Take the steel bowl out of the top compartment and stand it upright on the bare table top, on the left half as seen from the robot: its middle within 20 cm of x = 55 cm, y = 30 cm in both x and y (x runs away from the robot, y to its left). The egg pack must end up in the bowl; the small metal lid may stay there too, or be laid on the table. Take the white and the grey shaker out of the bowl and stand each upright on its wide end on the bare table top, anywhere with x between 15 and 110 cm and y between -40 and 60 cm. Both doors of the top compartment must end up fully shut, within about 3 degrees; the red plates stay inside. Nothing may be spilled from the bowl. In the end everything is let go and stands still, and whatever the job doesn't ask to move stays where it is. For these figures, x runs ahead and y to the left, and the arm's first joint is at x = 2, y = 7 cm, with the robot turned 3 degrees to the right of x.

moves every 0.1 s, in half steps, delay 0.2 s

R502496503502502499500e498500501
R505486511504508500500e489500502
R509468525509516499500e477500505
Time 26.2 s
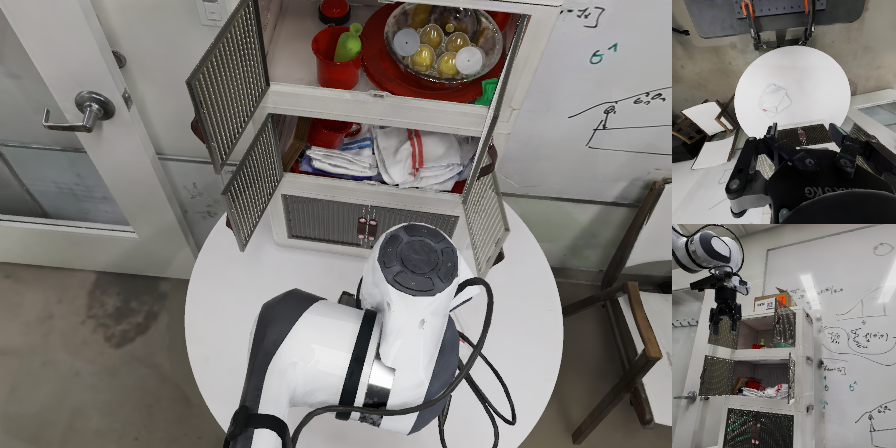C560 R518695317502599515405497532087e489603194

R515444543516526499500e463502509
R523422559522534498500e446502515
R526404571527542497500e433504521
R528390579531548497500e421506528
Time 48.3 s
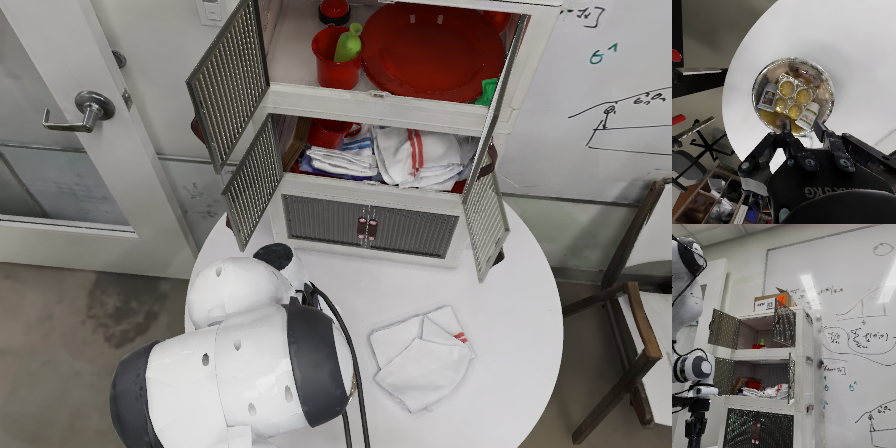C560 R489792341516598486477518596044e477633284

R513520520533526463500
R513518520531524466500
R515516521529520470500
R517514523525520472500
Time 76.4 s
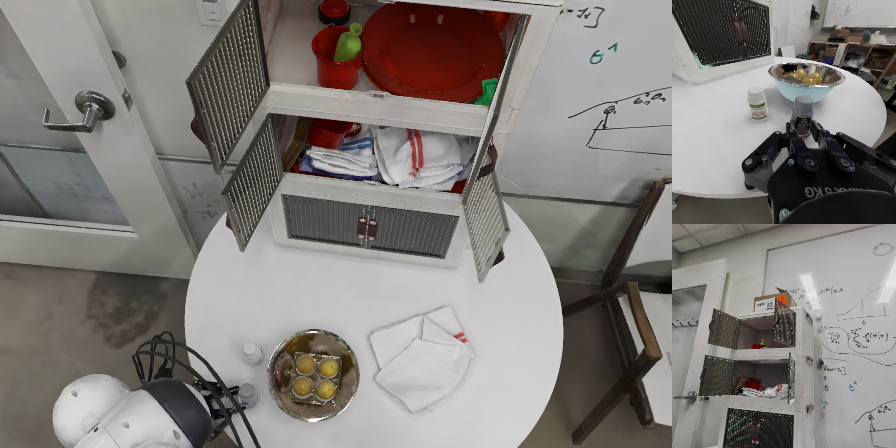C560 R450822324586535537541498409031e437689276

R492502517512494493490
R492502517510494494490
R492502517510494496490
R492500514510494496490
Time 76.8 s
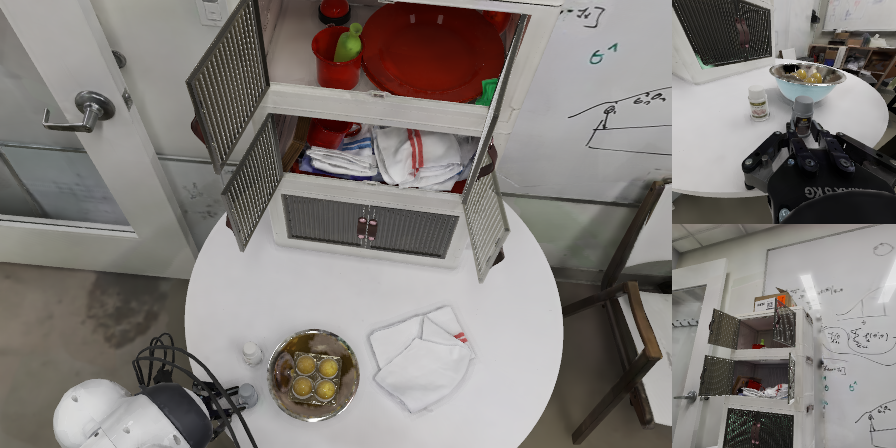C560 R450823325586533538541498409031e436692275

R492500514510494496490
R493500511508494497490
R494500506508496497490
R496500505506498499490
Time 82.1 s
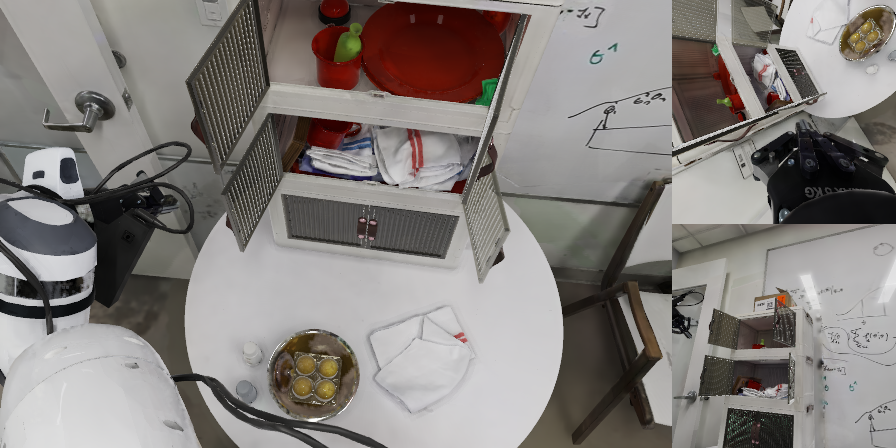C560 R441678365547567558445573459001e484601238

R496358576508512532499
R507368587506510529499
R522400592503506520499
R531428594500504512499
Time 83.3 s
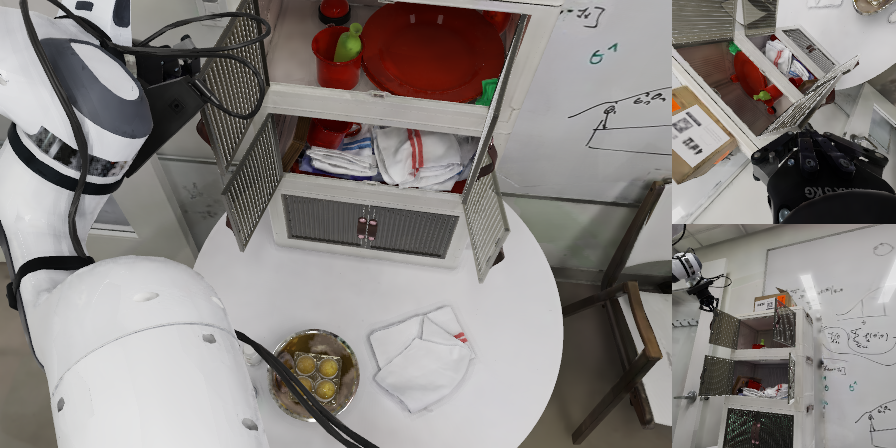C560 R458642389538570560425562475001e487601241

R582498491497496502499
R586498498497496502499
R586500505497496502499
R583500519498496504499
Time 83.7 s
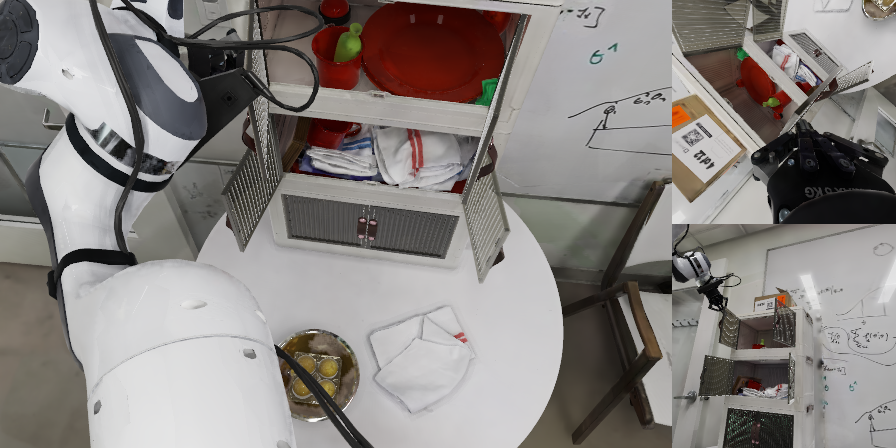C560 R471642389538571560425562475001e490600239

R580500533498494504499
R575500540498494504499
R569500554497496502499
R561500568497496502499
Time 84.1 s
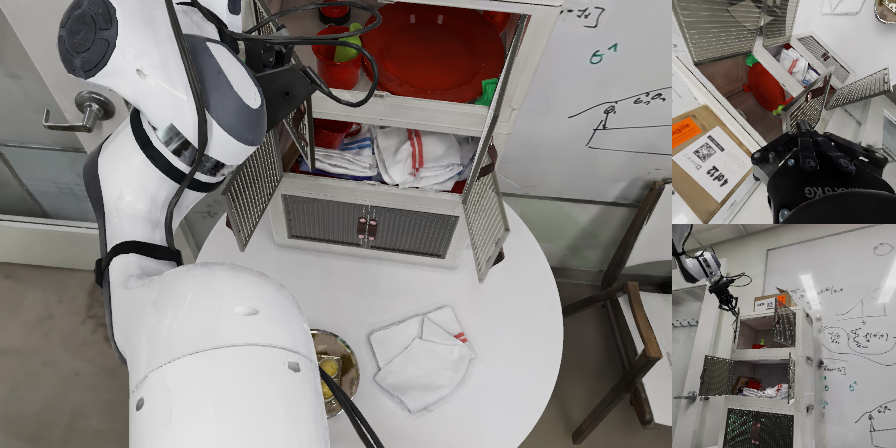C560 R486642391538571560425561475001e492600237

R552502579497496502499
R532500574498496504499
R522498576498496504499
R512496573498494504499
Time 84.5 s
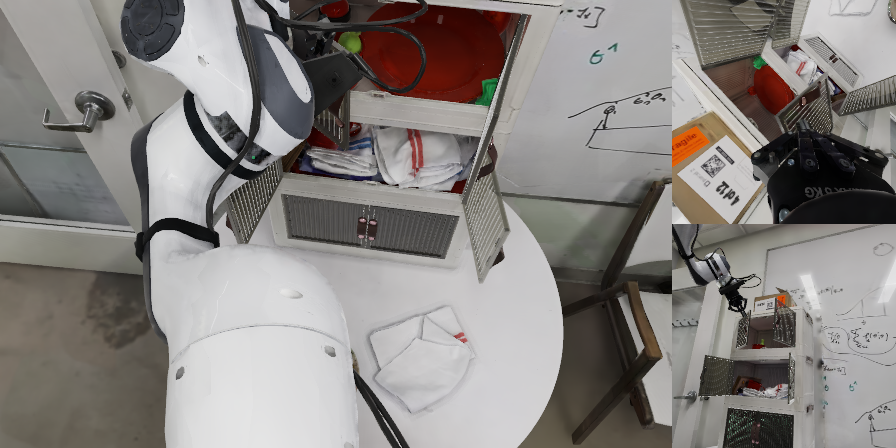C560 R497642396538571560425561475001e494601240

R507494571498494504499
R506494567
R506496562e513524563
R504496556e513522558
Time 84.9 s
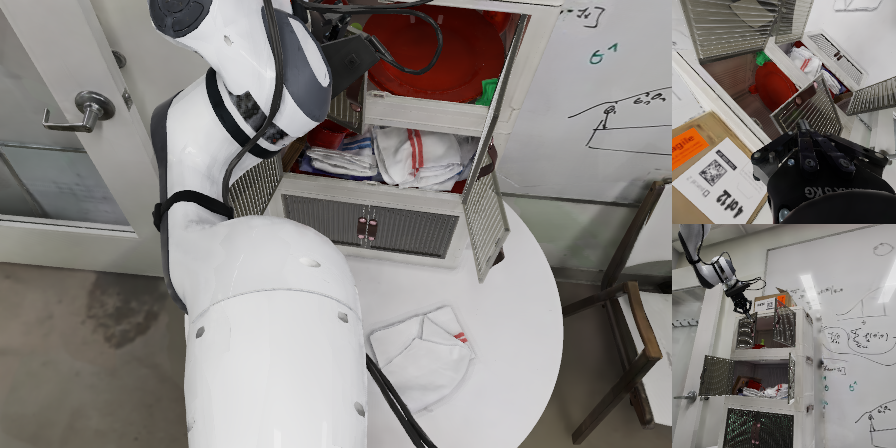C560 R501642402537571560425561474001e494602246

R504498552
R506496548
R504496545
R503496543
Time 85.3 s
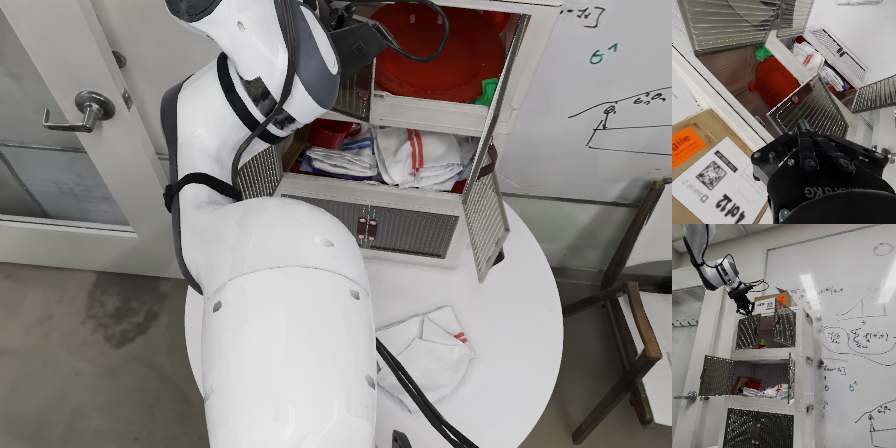C560 R502642406536571560425560474001e495604250

R502496537
R500498531
R500498526
R498498523
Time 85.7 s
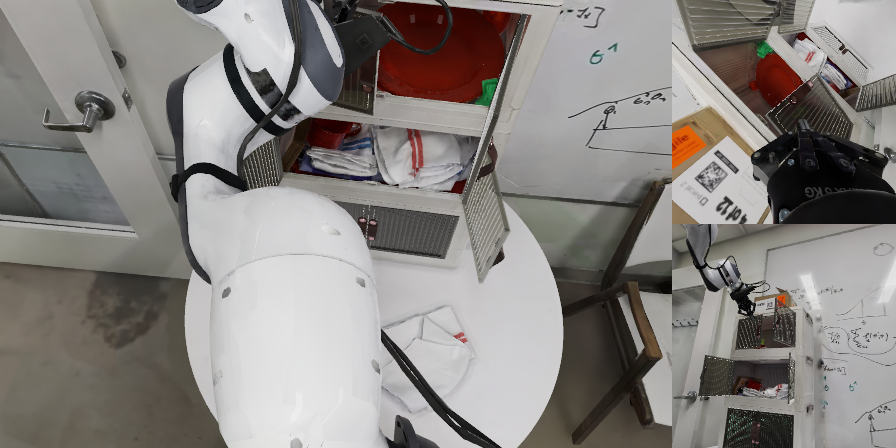C560 R503642410536571561424560474001e496605252

R499498522
R498498520
R500496519
R500492514
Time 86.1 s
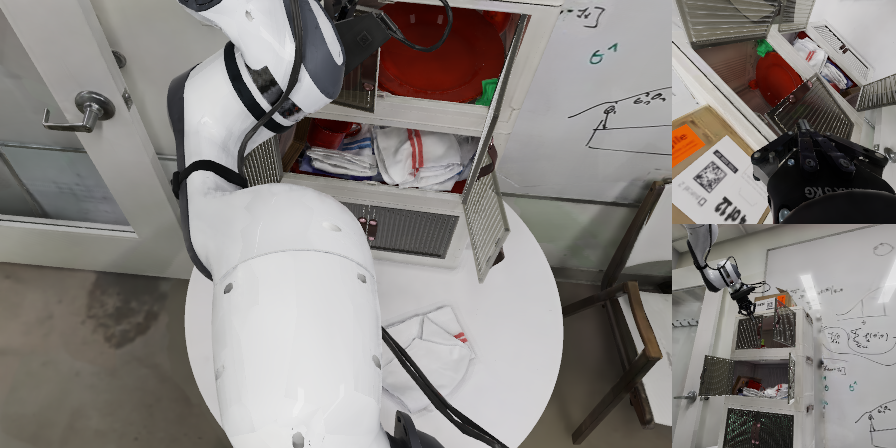C560 R503642411535571560425560473001e496605254

R501490509
R499490503
R499494498
R498498497
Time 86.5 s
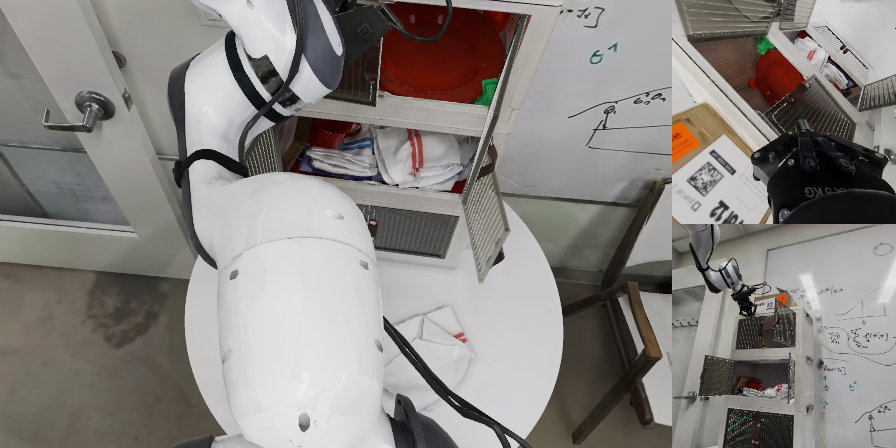C560 R503642413535572560425560472001e496607256

R497500495
R499502494
R500502496
R500502496
R500502496
R500502496
R500502496
R500502496
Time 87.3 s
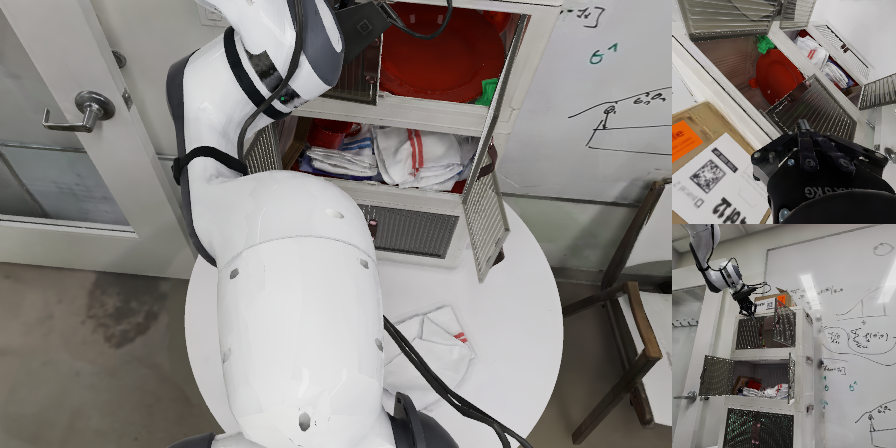C560 R503642413535572560425560472001e496607257

R500502496
R500502496
R500502496
R500500496
R501498497
R501498502
R503498508
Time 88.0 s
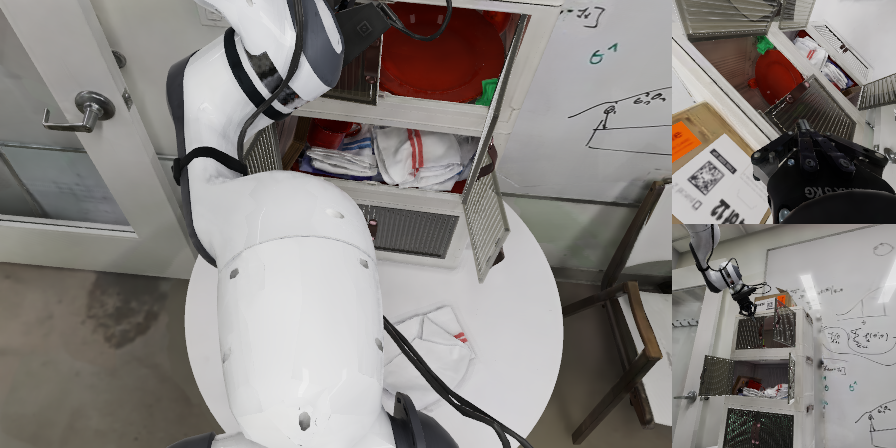C560 R503642413535572560425560472001e496607257

R503498512
R504498518
R506498525
R505498527
R507498533
R507498538
R507498541
R505498542
R506500543
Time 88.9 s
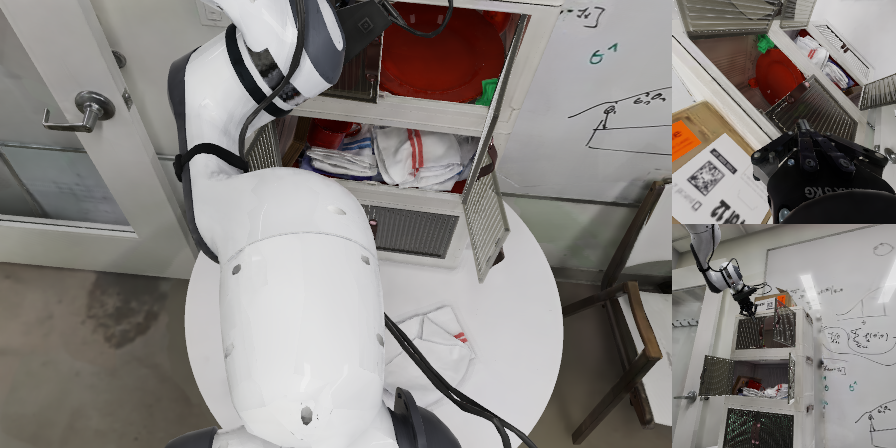C560 R503642414535572560425560472001e497607258

R505498542
R500500500500500500499
hold
hold
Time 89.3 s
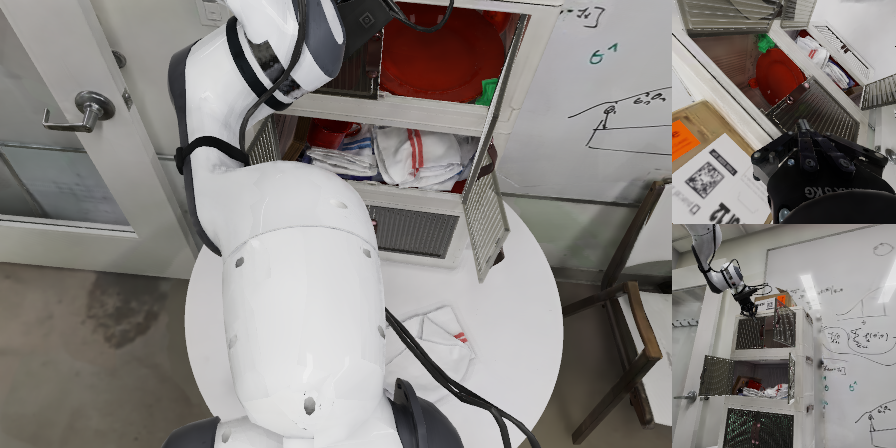C560 R504642415535573559425559471000e497608259

hold
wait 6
R507498474
R513498442
R518498416
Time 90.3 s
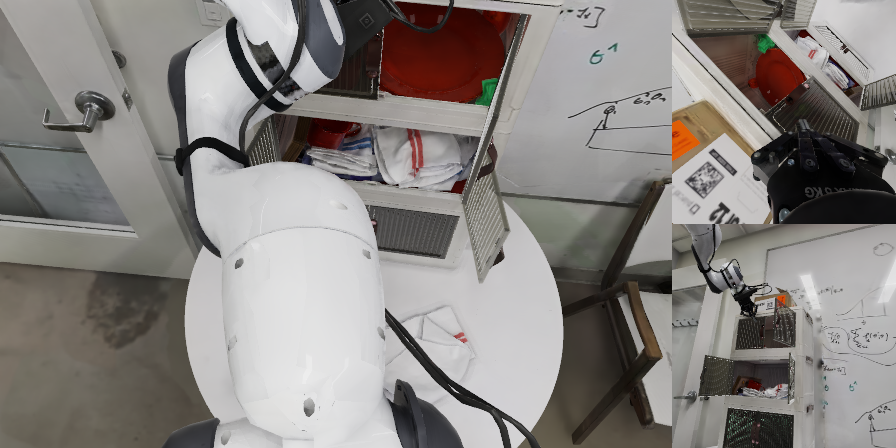C560 R504642415535573559425559471000e497608258

R515496422
R522498415499496498499
R530500413499490498499
R539504407499486498499
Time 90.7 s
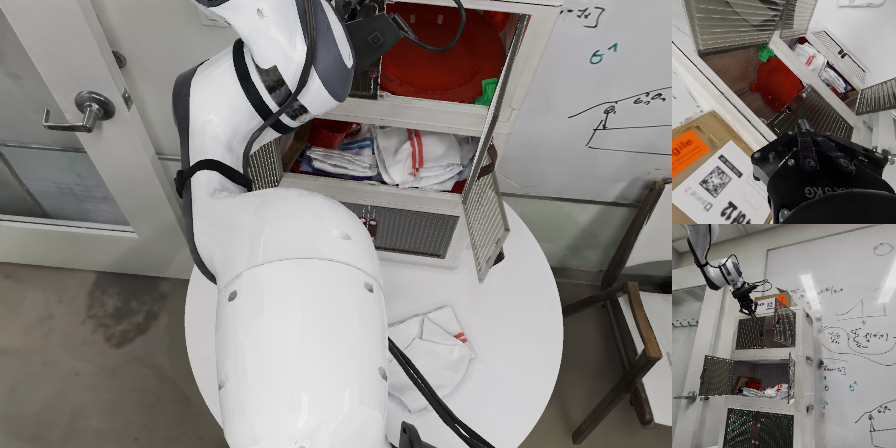C560 R506641407535573559424559472000e496604250

R533502425499490498499
R537502423499488498499
R537502423501484497499
R542502417501480497499
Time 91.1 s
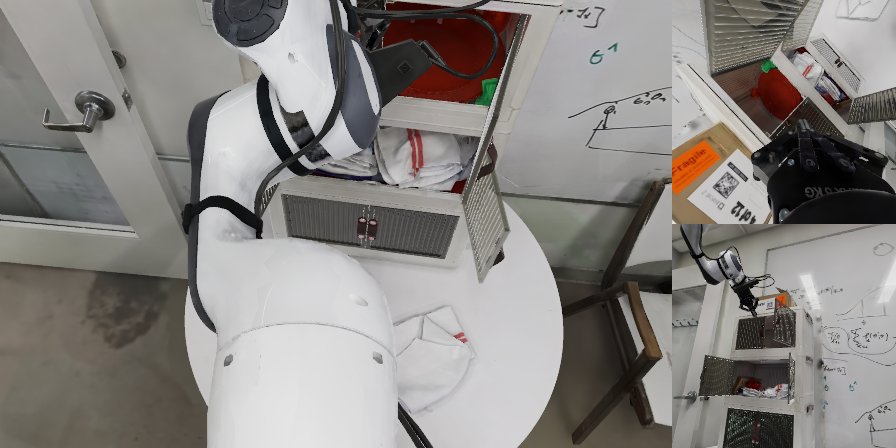C560 R511641396532573561426559468000e496600238

R536500433501484497499
R536498430501484497499
R534498429501482497499
R538498422501478497499
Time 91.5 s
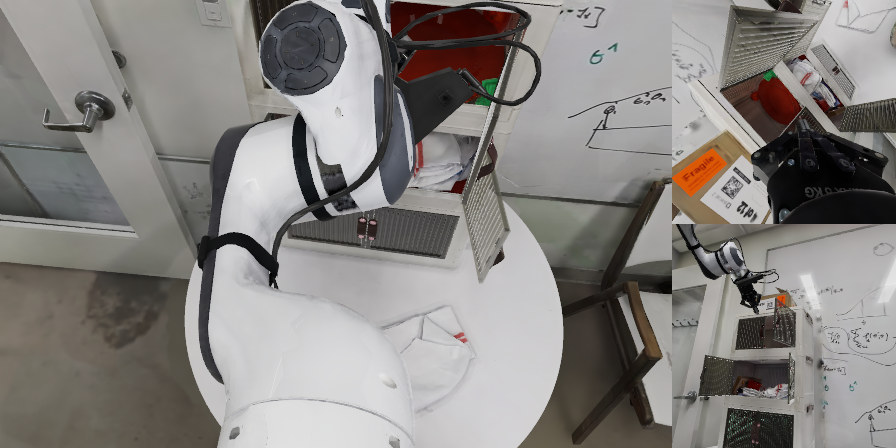C560 R518642387528573563428559463000e495598228

R527498438501482497499
R526498436502482499499e491502437
R522498434502478499499e493504436
R531496429501476497499
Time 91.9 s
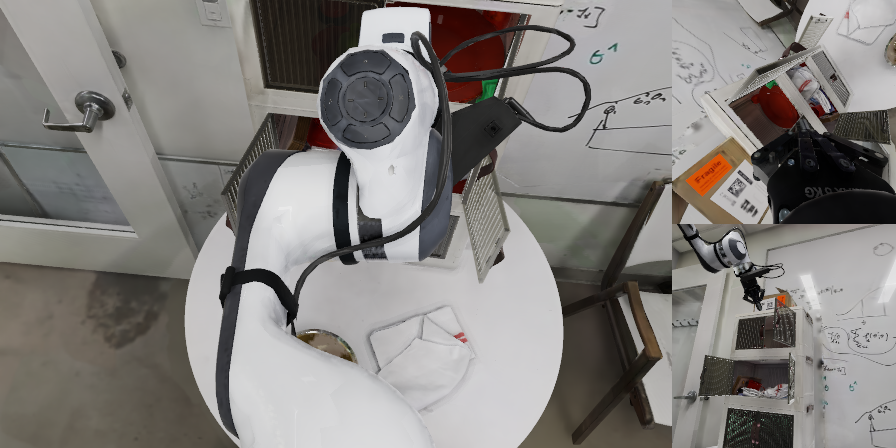C560 R526642375523572565431559458000e495598217

R528494443501482497499
R534492446501484497499
R535494447501482497499
R542496443501480497499
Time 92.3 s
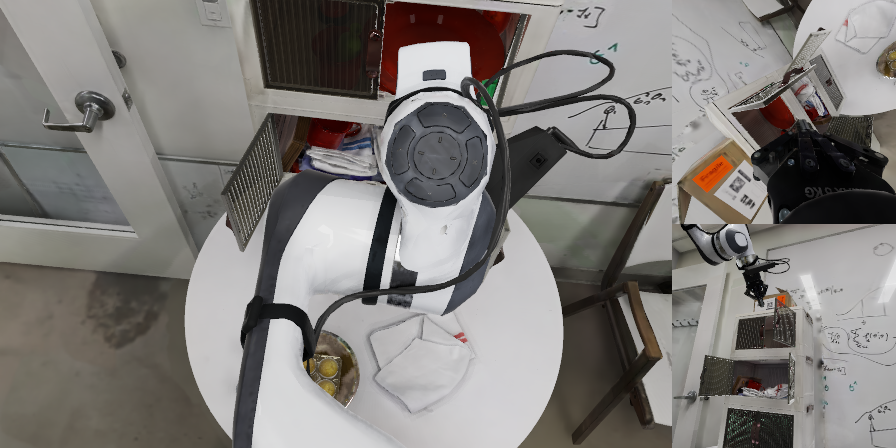C560 R533642365517572567435559453000e494599208

R530494458501484497499
R539494471499486498499
R546492483499488498499
R562494490497490499499
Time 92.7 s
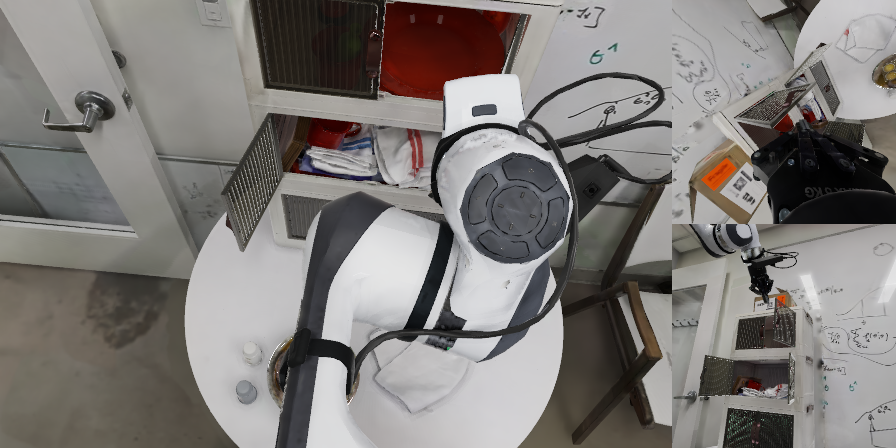C560 R541642357514571569438560450000e496600202

R547494496497492499499
R541490528497492499499
R535486560497492499499
R541486585496494500499
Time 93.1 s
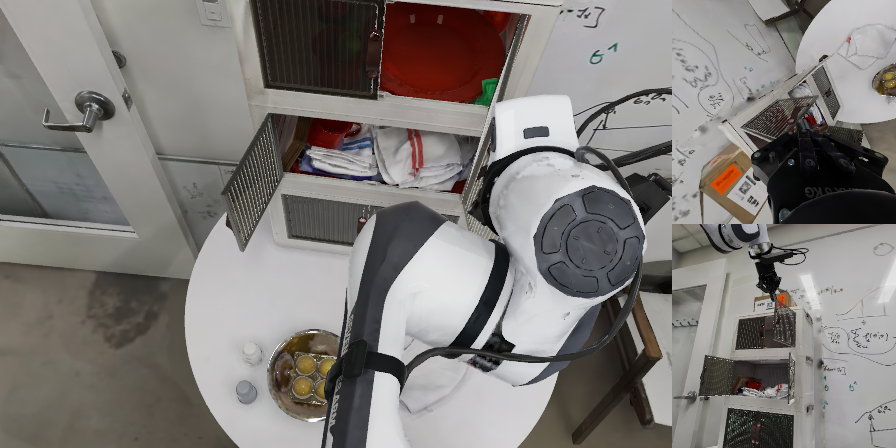C560 R552643352513571570439561449000e499601200

R526488609494494499499
R506490623493494497499
R486490624495494496499
R459488615495496496499
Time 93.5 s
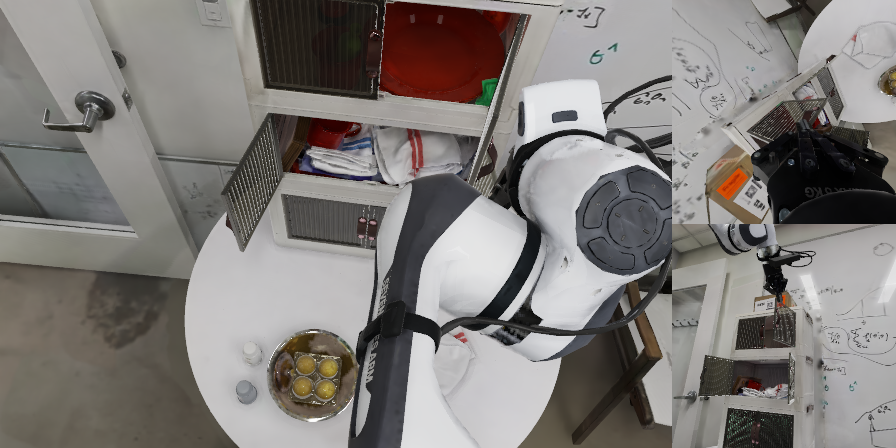C560 R557643359511570570439560449000e501599207

R441486605
R426484596
R423484595
R427486598
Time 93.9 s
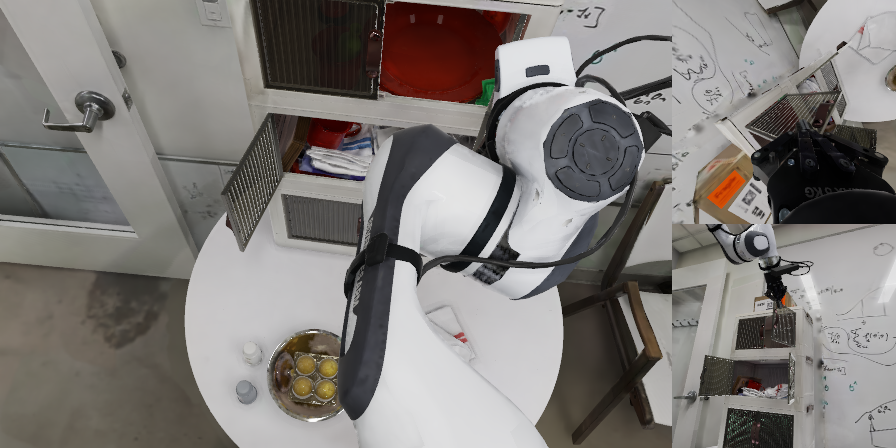C560 R552643371510571569440560447000e502598218

R432488599
R443490609
R450490616
R457492616
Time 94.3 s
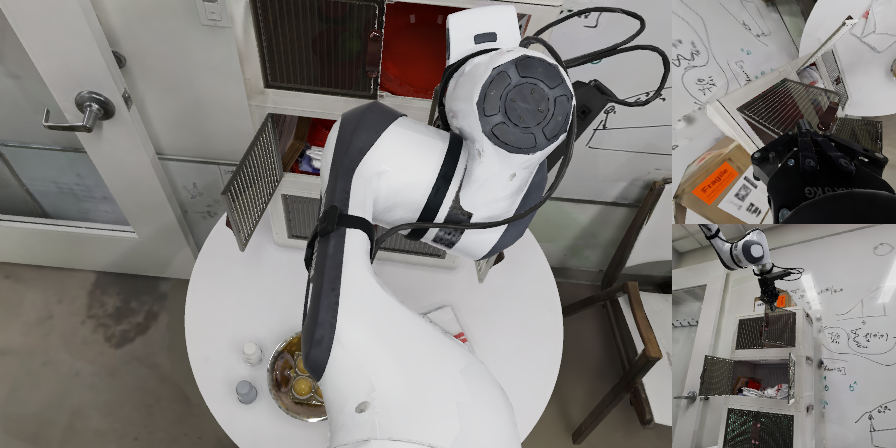C560 R541643381509572569440559447000e501598225

R469492597
R479494591
R484492583
R487492577
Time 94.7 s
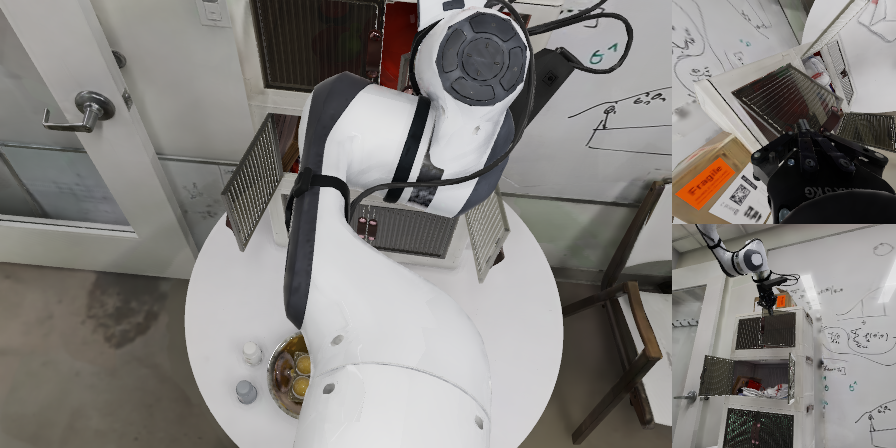C560 R536643392510571569440560447000e501599234

R483494572
R481496564
R481496557
R481496552
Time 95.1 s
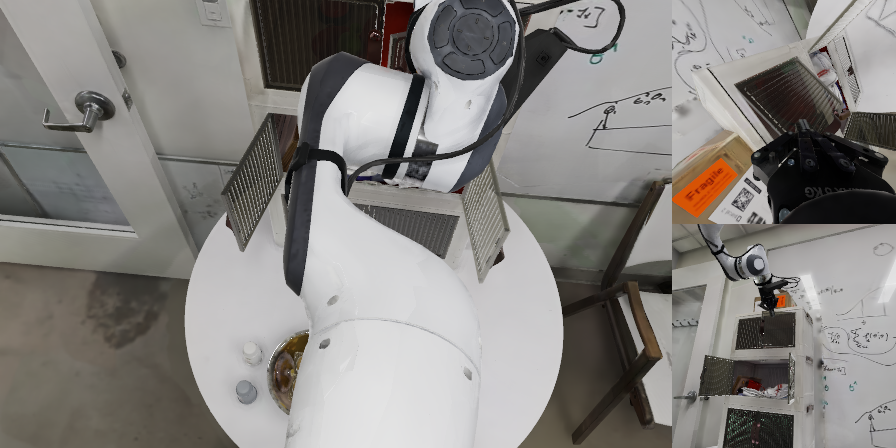C560 R536642399511571570440561448000e501601240

R481498549
R480498548
R478500544
R478500537
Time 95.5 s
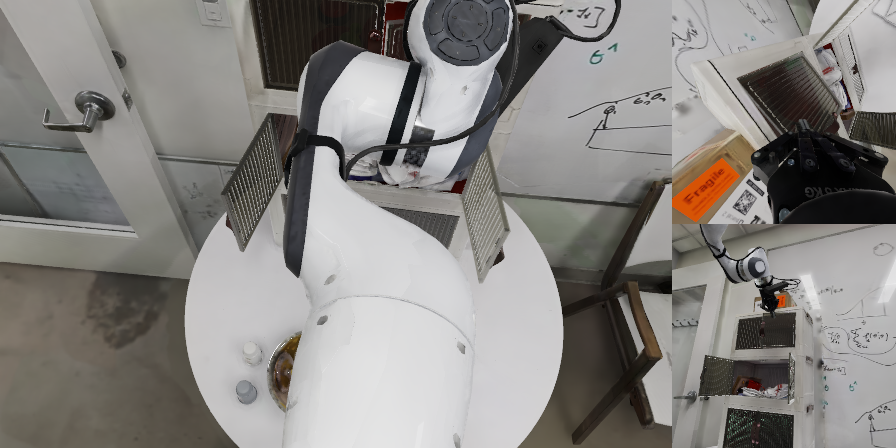C560 R536642403511570570440561448000e501602244

R478500533
R479500527494498501499
R480502524494498501499
R479502523
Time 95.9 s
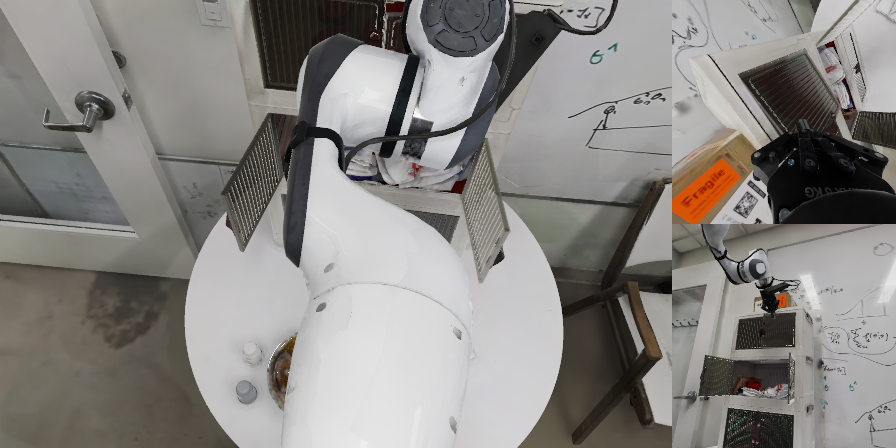C560 R536641405511570570441562448000e501603246

R479502523
R483498522
R488494519
R496492512
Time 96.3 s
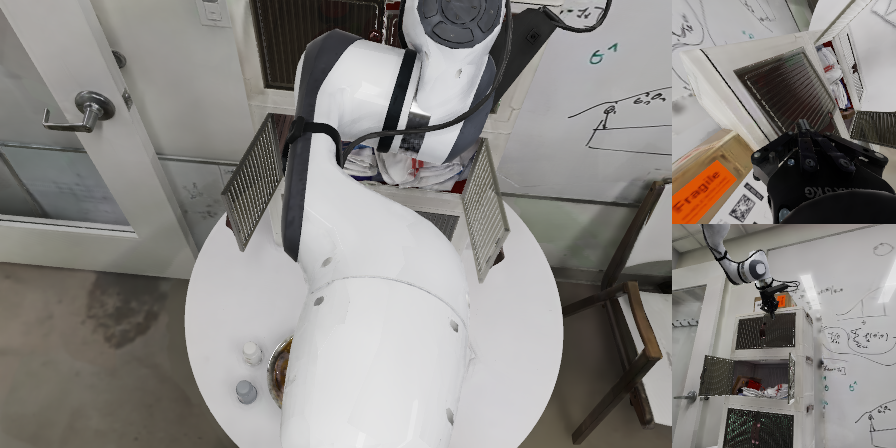C560 R534642406511572569440560447000e501603247

R500492504
R502494499
R502496496
R501500494
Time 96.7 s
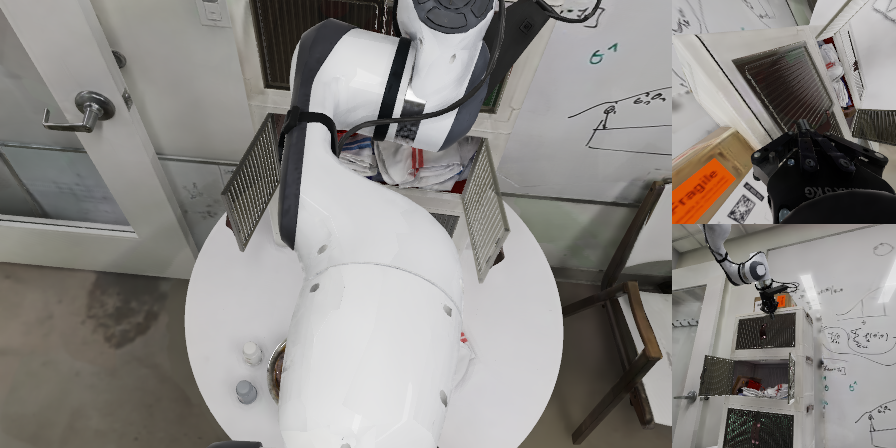C560 R533642409510572569440560446000e501604250

R501502494
R501502494
R501502494
R501502494
R501502494
R501502494
R501502494
R501502494
R501502494
R501500494
R501498494
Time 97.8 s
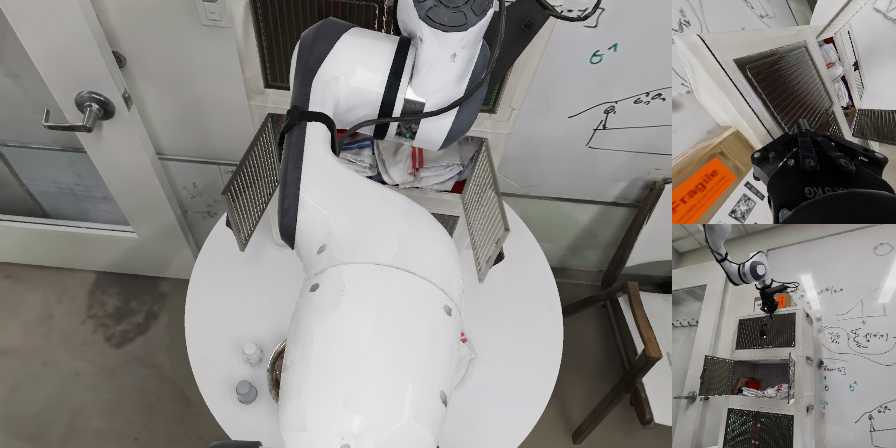C560 R533642409510572569441560446000e501604250

R500498496
R499498503
R502498511
R502500515
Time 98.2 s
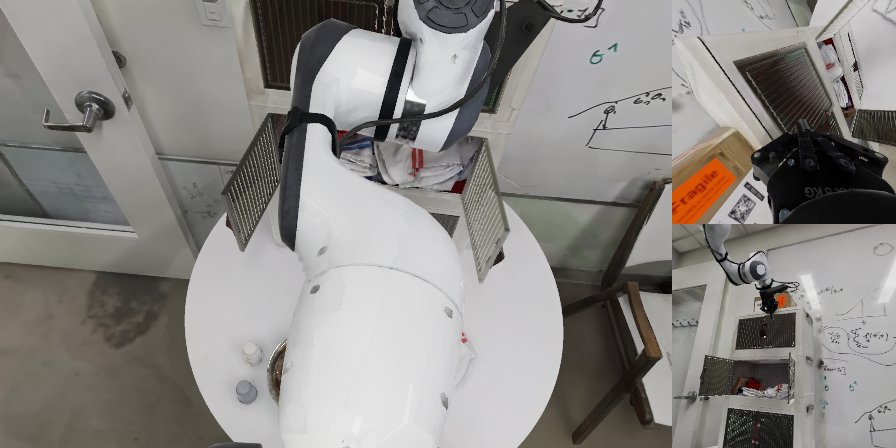C560 R533642408510572568441560446000e501604250

R502500522
R504500528
R505500530
R504500537
R507498541
R506498543
R507500545
R509500544
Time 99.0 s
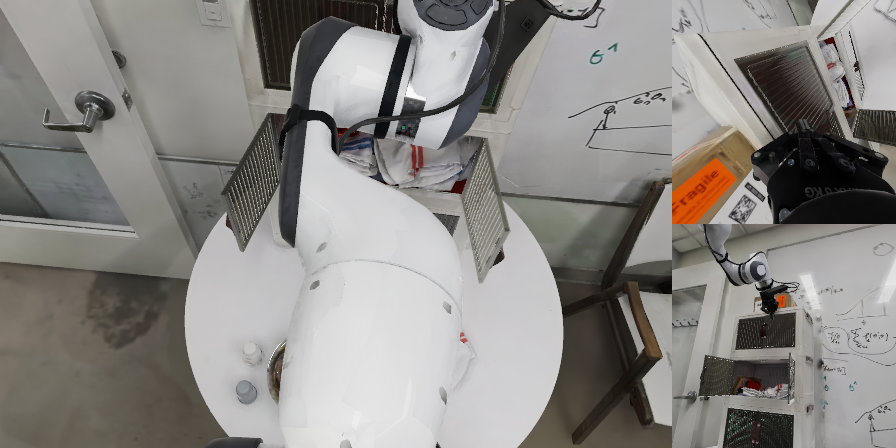C560 R533642410511572569441560446000e501604251

R508500542
R500500500
R500500500500500500499
hold
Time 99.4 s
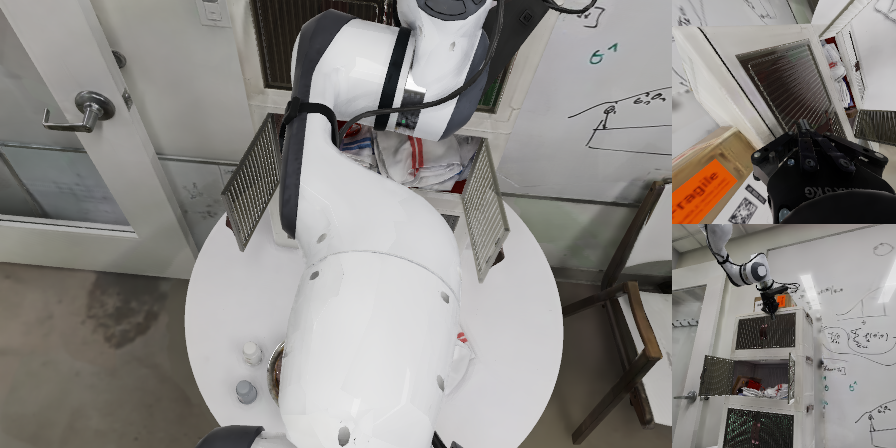C560 R533642411511573568441560446000e501605253

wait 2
R495500473497500499528
R490500443494500501528
R485500415492500503526
R482498419492498503517
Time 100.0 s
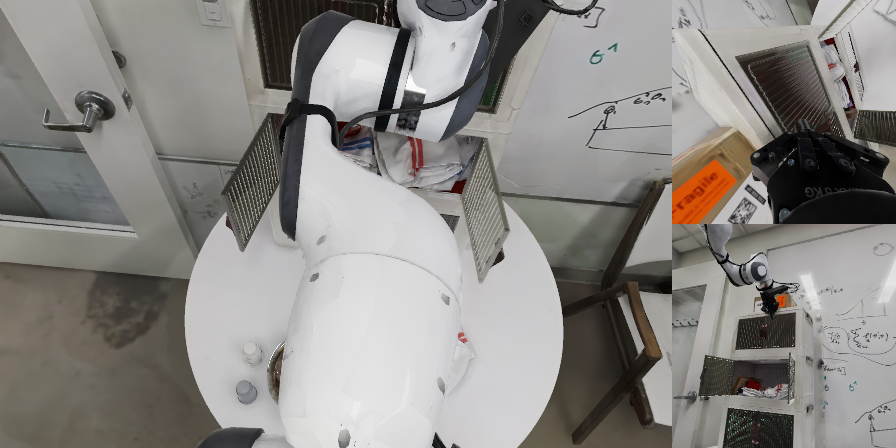C560 R533642410511573568441560445007e501605251

R478500412490498504537
R475502407490498504529
R475504403490498504528
R476504416492498503519
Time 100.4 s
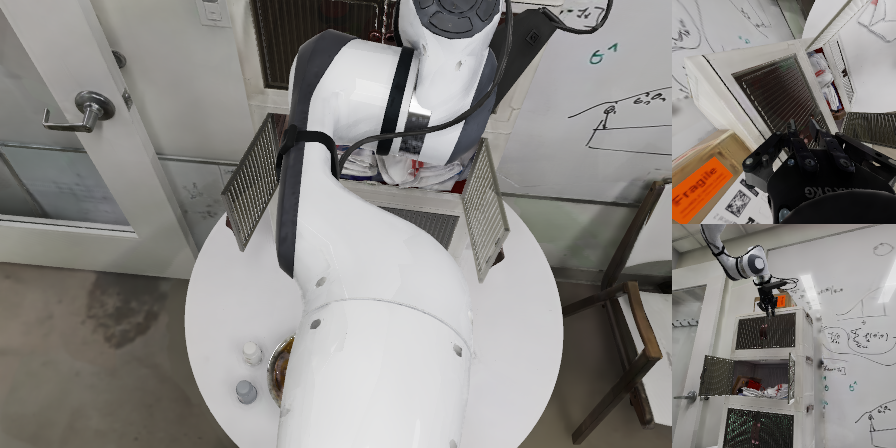C560 R533641399511575565440557443034e501601242

R476502423492498503539
R478502434492498503530
R479502444494498501528
R483502454494500501520
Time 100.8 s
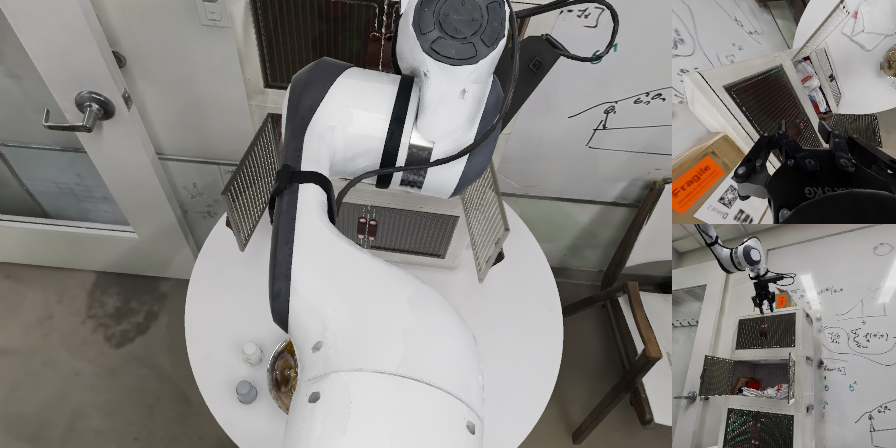C560 R531642387510578562440554441062e500599232

R486500462496500500511
R486500471
R489498474
R489498479497498502500
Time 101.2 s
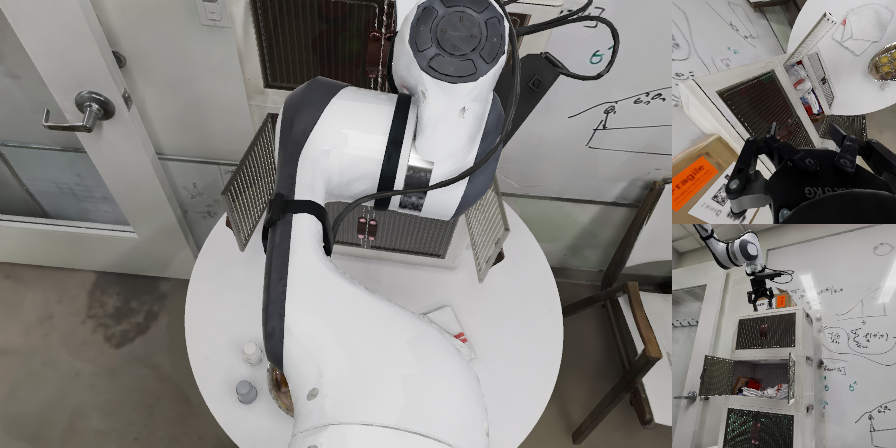C560 R529642380509580559440552439087e500598226

R489496479
R490494480
R492494486
R492494491e490500495
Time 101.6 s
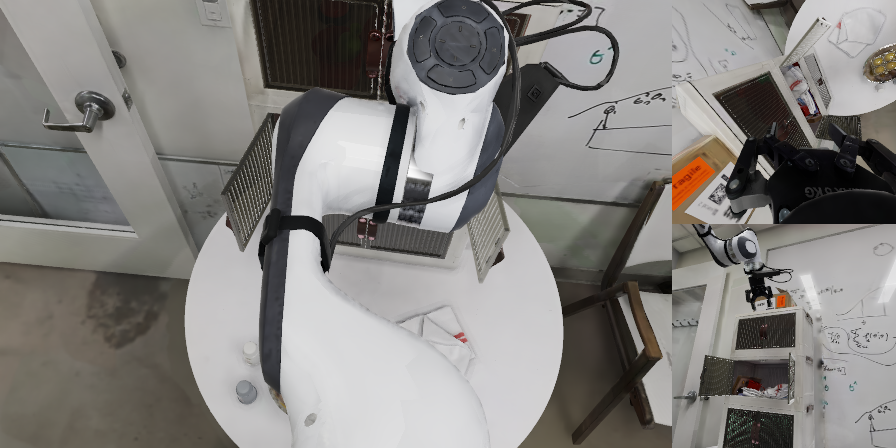C560 R529643377509581558440551439087e500598223

R495496496e488500500
R496496500
R497496502
R497496502
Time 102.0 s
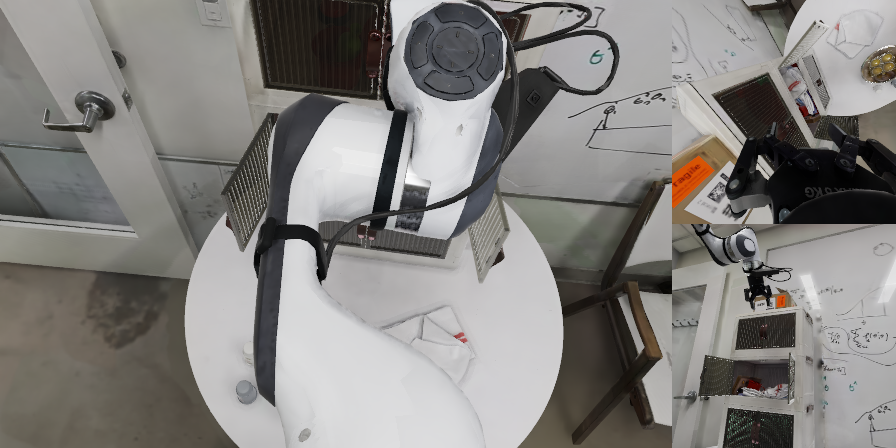C560 R528642375509581558440551439087e499598221

R497496502
R498496504
R499496503
R499496503
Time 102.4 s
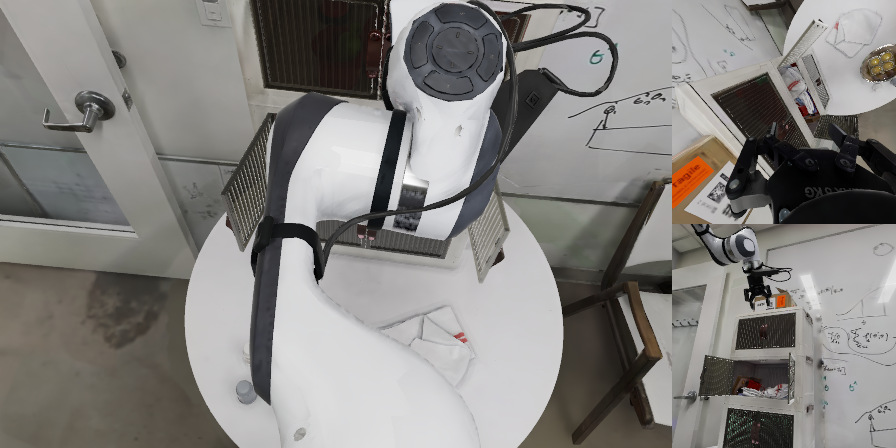C560 R528642375509581558439551439087e498598221

R501496502
R502496503
R502496503
hold
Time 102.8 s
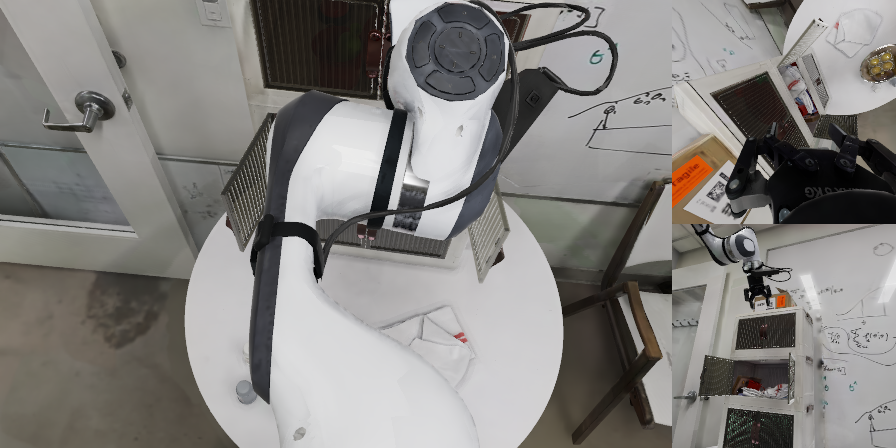C560 R527642375508581558440551438087e498598221

hold
hold
hold
hold
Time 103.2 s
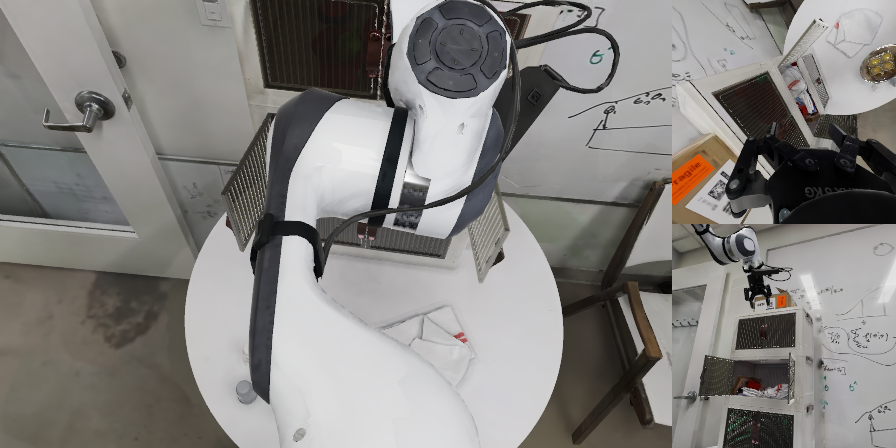C560 R528642375508581558440551438087e498598221

hold
hold
hold
hold
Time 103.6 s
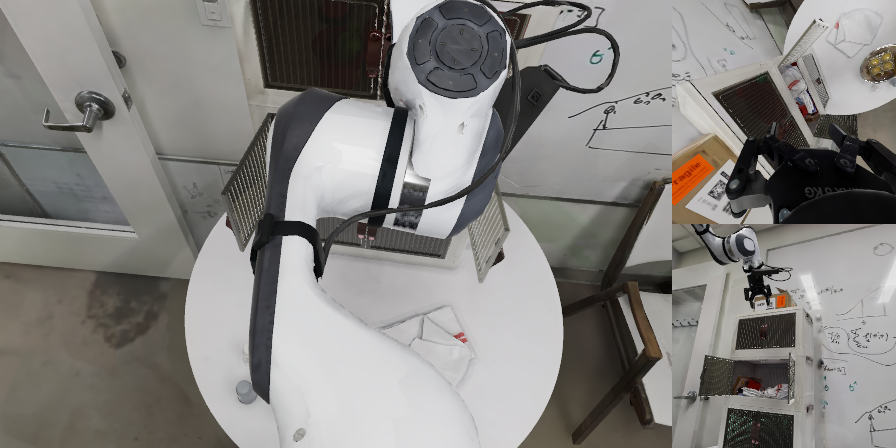C560 R528642375508581558440551438087e498598221

hold
hold
hold
hold
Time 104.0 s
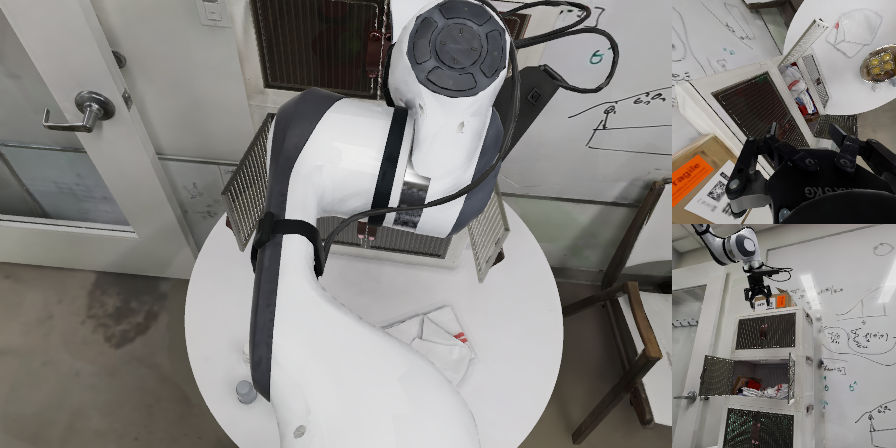C560 R528642375508581558440551438087e498598222

hold
hold
hold
hold
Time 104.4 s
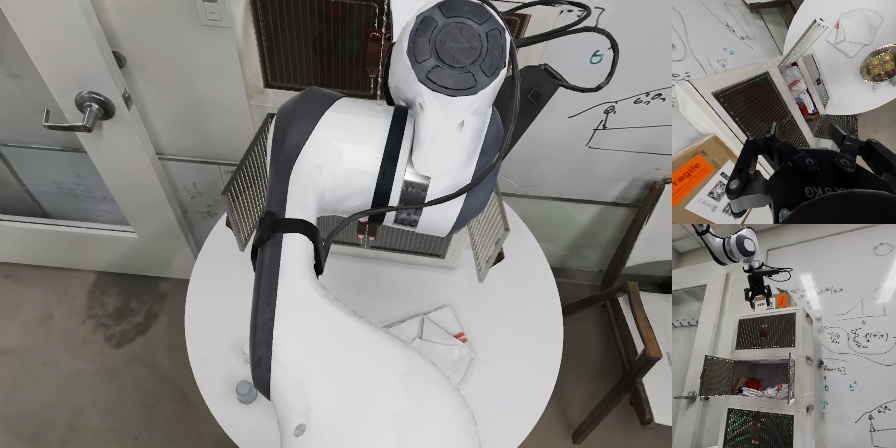C560 R528642375508581558440551438087e498598222

done
